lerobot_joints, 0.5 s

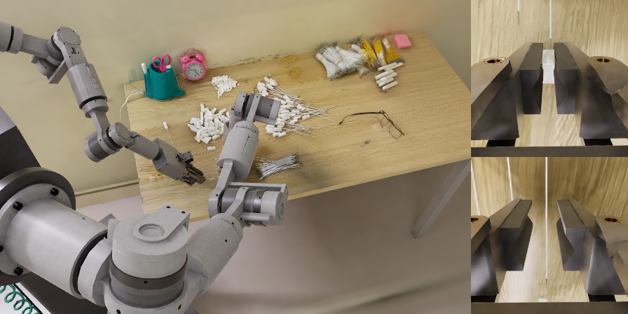R joints 152 -97 -105 -29 23 79 51, 513 -54 34, 6 15 -99, -33 -93 -16, 18. L joints 36 96 10 -74 -20 70 -99, 413 -11 34, 50 -18 -85, -33 -94 0, 7. Camera -33 -652 1188, 40 43 -81, 73 -68 0
{"right_j1.pos": 151.7, "right_j2.pos": -97.3, "right_j3.pos": -105.4, "right_j4.pos": -29.1, "right_j5.pos": 23.1, "right_j6.pos": 78.7, "right_j7.pos": 50.5, "right_grip.pos": 25, "left_j1.pos": 35.5, "left_j2.pos": 96.1, "left_j3.pos": 9.7, "left_j4.pos": -74.2, "left_j5.pos": -20.0, "left_j6.pos": 70.3, "left_j7.pos": -99.4, "left_grip.pos": 10}

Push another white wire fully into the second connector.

{"right_j1.pos": 151.3, "right_j2.pos": -97.7, "right_j3.pos": -105.6, "right_j4.pos": -29.1, "right_j5.pos": 22.9, "right_j6.pos": 78.3, "right_j7.pos": 50.9, "right_grip.pos": 27, "left_j1.pos": 35.5, "left_j2.pos": 96.4, "left_j3.pos": 9.7, "left_j4.pos": -73.1, "left_j5.pos": -20.1, "left_j6.pos": 69.4, "left_j7.pos": -99.0, "left_grip.pos": 0}
